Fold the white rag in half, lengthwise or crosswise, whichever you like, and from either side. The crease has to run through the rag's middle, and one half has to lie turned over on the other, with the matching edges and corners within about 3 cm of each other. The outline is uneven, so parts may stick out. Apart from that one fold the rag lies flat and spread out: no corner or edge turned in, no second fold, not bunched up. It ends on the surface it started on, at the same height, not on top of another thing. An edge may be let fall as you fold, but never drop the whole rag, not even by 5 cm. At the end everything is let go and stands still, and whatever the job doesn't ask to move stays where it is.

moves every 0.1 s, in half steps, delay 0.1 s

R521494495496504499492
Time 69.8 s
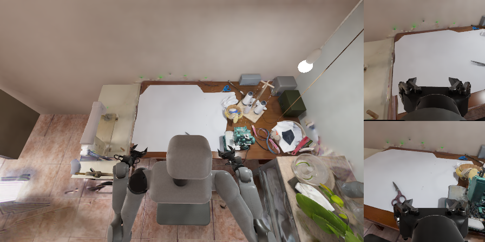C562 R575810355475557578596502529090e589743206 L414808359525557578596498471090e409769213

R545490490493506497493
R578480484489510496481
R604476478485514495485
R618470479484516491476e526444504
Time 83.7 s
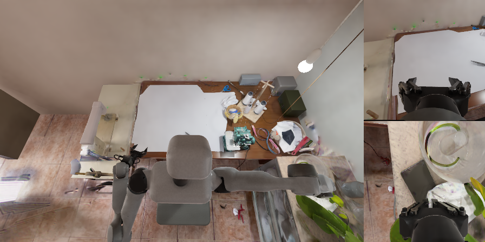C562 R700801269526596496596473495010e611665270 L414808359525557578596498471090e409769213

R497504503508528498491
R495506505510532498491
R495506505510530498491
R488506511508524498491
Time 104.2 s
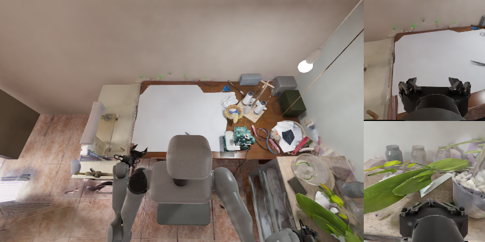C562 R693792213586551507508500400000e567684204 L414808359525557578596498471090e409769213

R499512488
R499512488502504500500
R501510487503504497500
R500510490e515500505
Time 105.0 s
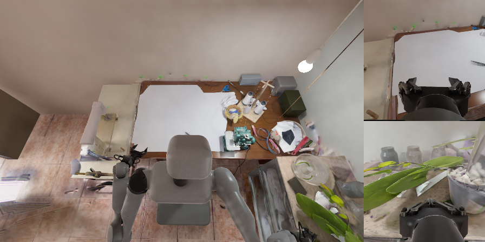C562 R693795210587549506505503400000e571684205 L414808359525557578596498471090e409769213

hold
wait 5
R521512501499502496500
R542526503500504492500
R550538513502502491500
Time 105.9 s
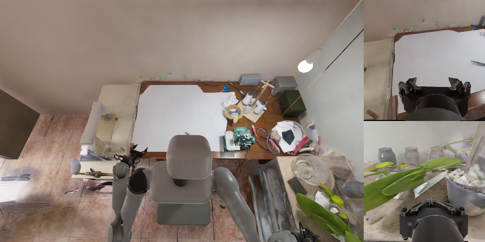C562 R696796209588547504503502400000e573686205 L414808359525557578596498471090e409769213

R553540515503500493500
R552536513501500494500
R552530511501500494500
R552526513e525554494
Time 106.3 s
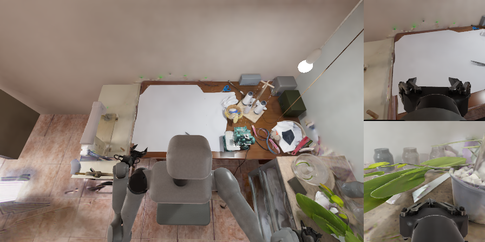C562 R706802210591542503502502400000e581697204 L414808359525557578596498471090e409769213

R554520510502500498500e522552497
R556512510
R554512512
R533506511
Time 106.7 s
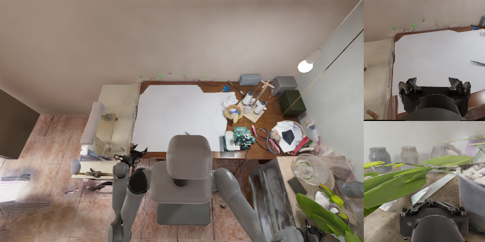C562 R717806210591541503502502400000e586705204 L414808359525557578596498471090e409769213

R529504510502500498500
R532506505
R533508509
R521504510
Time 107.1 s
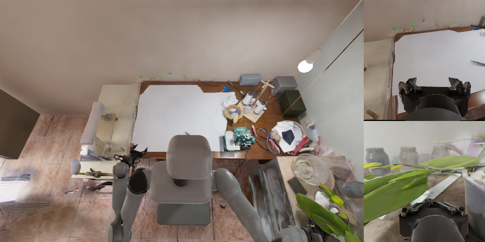C562 R723807211591540503502502400000e590709205 L414808359525557578596498471090e409769213

R516504509
R517504504500502500500
R518504506
R516504509
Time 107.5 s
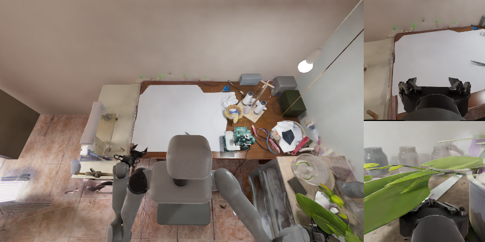C562 R726808211592540502501502400000e593710206 L414808359525557578596498471090e409769213

R513504505
R513502505
R513504505
R510502506e500514498
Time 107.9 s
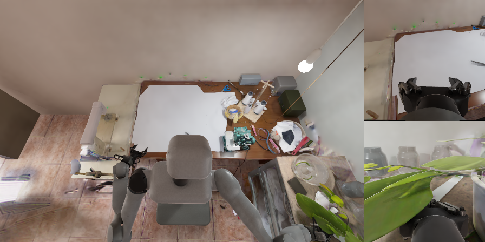C562 R729808212592540502501502400000e594712207 L414808359525557578596498471090e409769213

R505502505e497512497
hold
hold
hold
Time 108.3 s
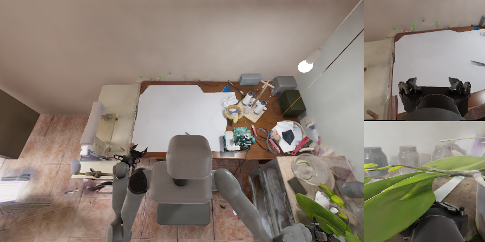C562 R730809212592540502501502400000e595713207 L414808359525557578596498471090e409769213

hold
R500506500
R500512500
R498514500
R498514502
R500514502
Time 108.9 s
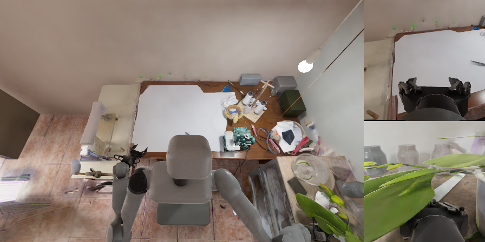C562 R730810212592540502501503400000e595715207 L414808359525557578596498471090e409769213

R500516502
R497516505
R495516505
R493516506
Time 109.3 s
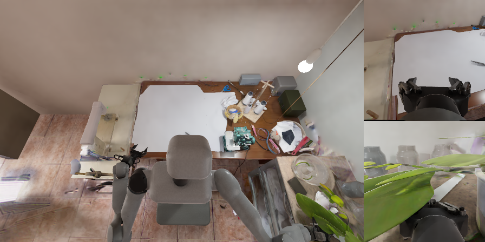C562 R731810212592539502501502400000e595716207 L414808359525557578596498471090e409769213

R493514506
R493514506
R493514506
R493514506
R493514506
R493514506
R493514506
R493514506
R493514506
R493514506
R493514506
R495510505
R495506505
R496506517500496502500
R497508530500494502500
R498508537500492502500
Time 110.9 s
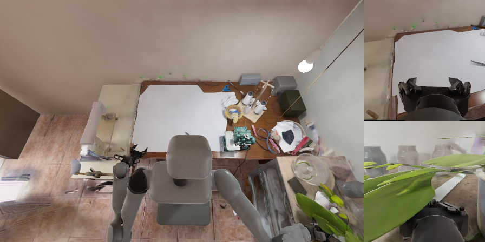C562 R731810213592539502501502400000e595716207 L414808359525557578596498471090e409769213

R499508539500492502500
R497508540500492502500
R496508536500494502500
R497508531500494502500
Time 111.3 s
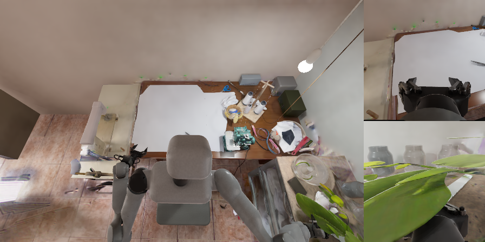C562 R731810218592539506505502400000e596716208 L414808359525557578596498471090e409769213

R497508521
R496508519
R498506517500496502500
R499506521
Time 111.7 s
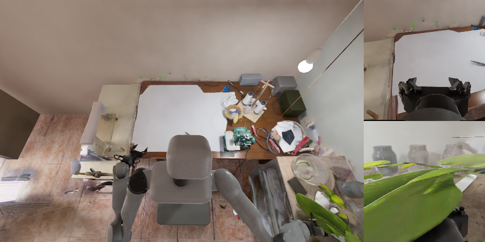C562 R731811221592539508507503400000e597716208 L414808359525557578596498471090e409769213

R498506519
R498504517500496502500
R497504513
R497504505
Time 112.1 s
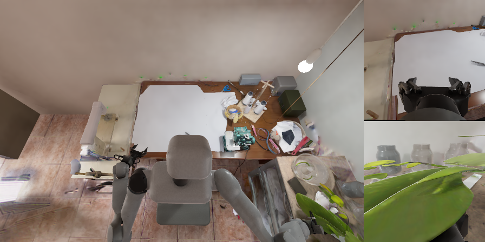C562 R731811224591539510509503400000e597715209 L414808359525557578596498471090e409769213

R498504502
R498504502
R498502502
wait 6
R499492494500506500500
R497480486500512500500
R499480467500522498500
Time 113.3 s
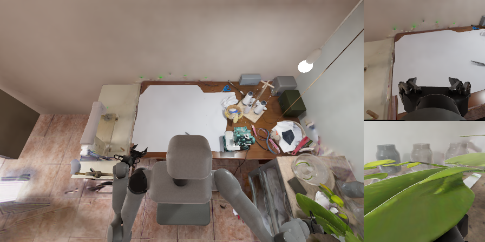C562 R731811224591540508507503400000e597715209 L414808359525557578596498471090e409769213

R503480450500530498500
R502488446500534498500
R504488446500534498500
R504492446502534498500
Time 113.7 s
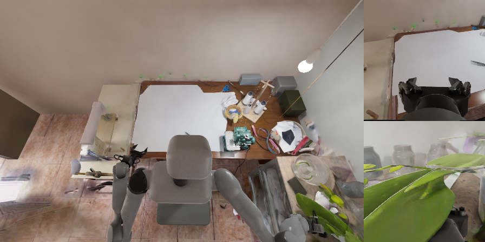C562 R729809213590541487485502401000e598714209 L414808359525557578596498471090e409769213

R506492445501534496500
R507498457501528496500
R506504472502520498500
R507506484502510498500e502522500
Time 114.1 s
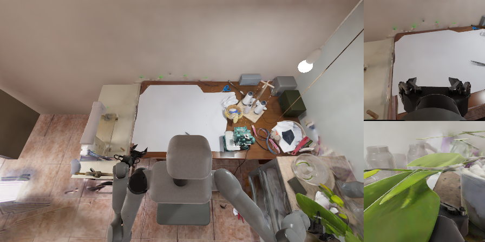C562 R729810204586541468464502407000e601716211 L414808359525557578596498471090e409769213

R506504492e497520497
R503504493
R501506494
R499506504500494498500
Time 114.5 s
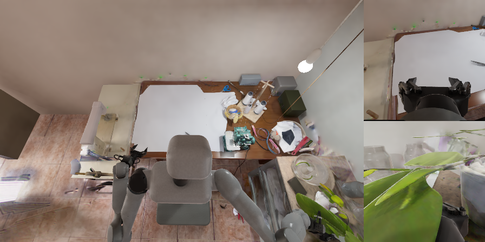C562 R730811203585540466462503407000e601719211 L414808359525557578596498471090e409769213

R495504515500488500500
R494504520500486502500
R495504524500484502500
R495504524500484500500
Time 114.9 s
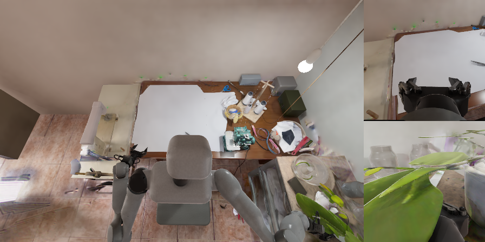C562 R730811206588539474471502404000e600718210 L414808359525557578596498471090e409769213

R494504520502486500500
R495504522502486500500
R495504522500484500500
R494504520500486502500
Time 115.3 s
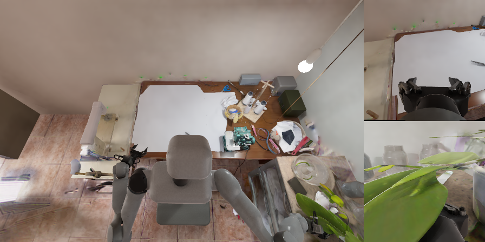C562 R730811211591539484482503402000e598717209 L414808359525557578596498471090e409769213

R493504516500488502500
R495504515500490502500
R495504507
R495504507500496500500
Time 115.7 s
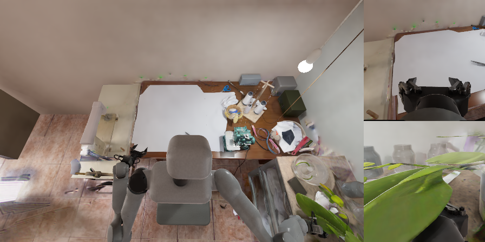C562 R730811214592539492490503401000e597716208 L414808359525557578596498471090e409769213

R496504511500492500500
R497504513500490500500
R498504509500494500500
R497504503
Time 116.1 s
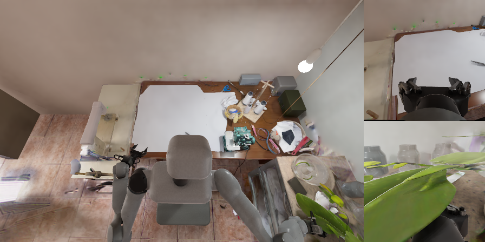C562 R730811217592539496495503400000e596716208 L414808359525557578596498471090e409769213

R496504501
R498504500
R498504500
R498504500
R498504500
R498504500
R498504500
R498504500
R498504500
R498504500
R498504500
R498504500
R499492496501504504523
R500480492501508506523
R514478482500516508534
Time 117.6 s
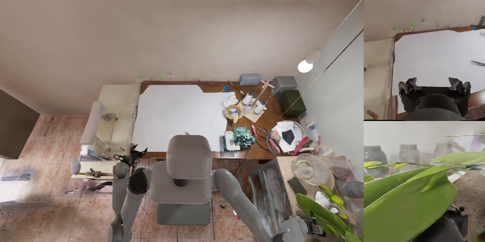C562 R729811217591541496494503400010e596715208 L414808359525557578596498471090e409769213

R531478476499522506521
R543480484501524506528
R548480487501524506519
R550478486501522504527
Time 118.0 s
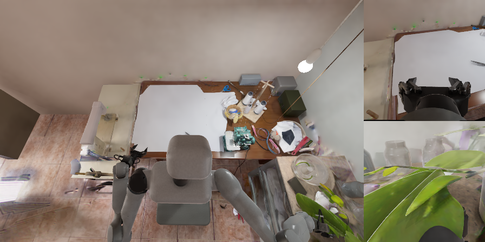C562 R733810213586548482478503402046e601714211 L414808359525557578596498471090e409769213

R551480488503522503519
R536484494502514502512
R532486497502510498509
R528492487500510500507
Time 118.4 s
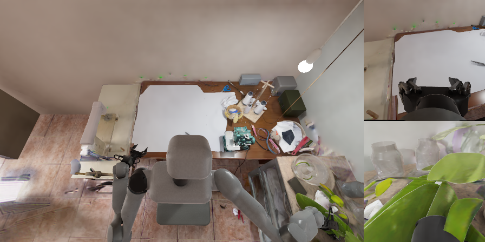C562 R739809211581552473467503406069e607716217 L414808359525557578596498471090e409769213

R523492493500508500505
R521492493499506496500
R519496494
R517498492
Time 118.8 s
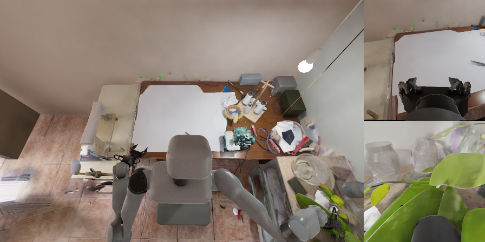C562 R743810210579553469463502407074e610718219 L414808359525557578596498471090e409769213

R513500493
R507504494
R503504495
R501508496
